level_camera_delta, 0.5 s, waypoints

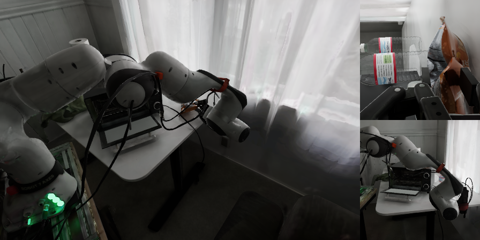R 58 590 825, -48 18 86, 9 98 -16, 36. Camera 647, -4 63 77, 100 6 0

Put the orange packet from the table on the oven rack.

R500505500496501498499
